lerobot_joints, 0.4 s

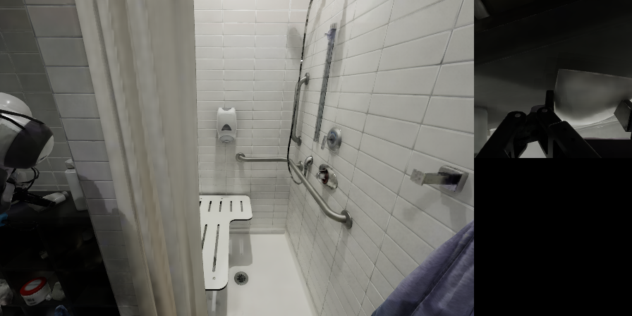R joints 22 65 38 -81 -104 130 121, 578 569 479, 69 7 -72, 8 98 17, 63. Camera 14 -365 948, 93 16 -34, 17 -99 1
{"j1.pos": 22.2, "j2.pos": 64.7, "j3.pos": 38.2, "j4.pos": -80.5, "j5.pos": -104.5, "j6.pos": 130.0, "j7.pos": 121.3, "grip.pos": 71}

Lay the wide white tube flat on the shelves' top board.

{"j1.pos": 23.0, "j2.pos": 65.7, "j3.pos": 37.2, "j4.pos": -79.4, "j5.pos": -105.0, "j6.pos": 131.1, "j7.pos": 122.0, "grip.pos": 26}
